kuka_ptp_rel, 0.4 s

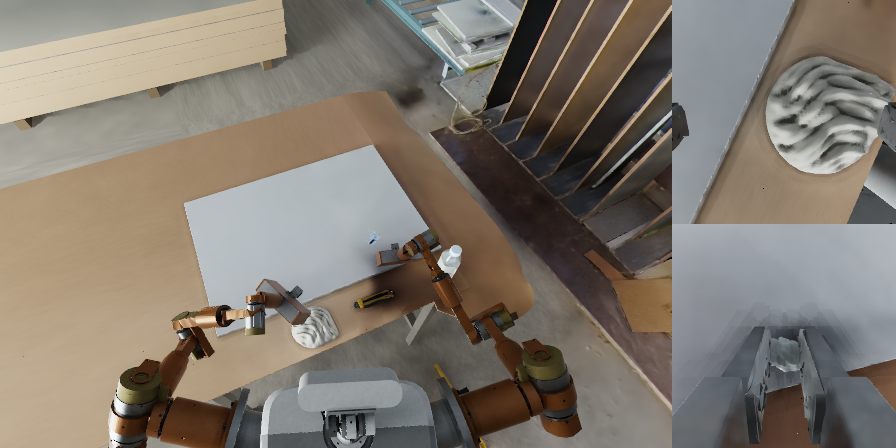R joints 134 -85 -101 -84 17 102 24, 556 -229 34, 35 3 -94, 9 -100 0, 10. L joints 43 88 -40 -125 -35 111 -47, 353 126 160, 30 -30 -90, -71 -71 0, 84. Camera -103 29 1307, 55 -3 -83, -5 -100 0

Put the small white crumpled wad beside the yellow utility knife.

R: PTP_REL {A1 -3.08, A2 1.67, A3 1.73, A4 -10.62, A5 1.35, A6 7.21, A7 1.01}
R: GRIP(3.5)
L: GRIP(84.0)
